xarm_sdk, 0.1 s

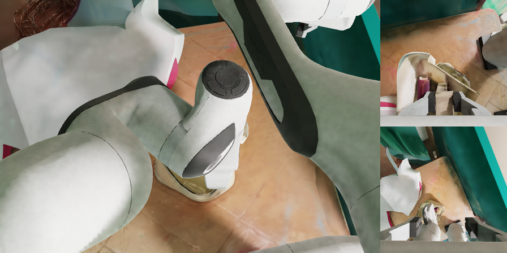R 376 -244 462, -3 2 -100, -39 -92 0, 64. L 279 -141 210, 0 0 -100, -98 20 0, 24. Camera -5 -40 1053, 37 -6 -93, -17 -99 0
right.set_servo_cartesian([375.8, -244.4, 462.4, -179.8, 1.9, -23.2])
right.set_gripper_position(702)
left.set_servo_cartesian([278.7, -140.6, 210.2, 179.8, -0.1, -101.3])
left.set_gripper_position(257)

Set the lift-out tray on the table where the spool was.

right.set_servo_cartesian([375.4, -227.7, 476.9, -179.8, 1.1, -20.9])
right.set_gripper_position(720)
left.set_servo_cartesian([278.7, -150.6, 217.7, 179.8, 0.4, -96.0])
left.set_gripper_position(119)
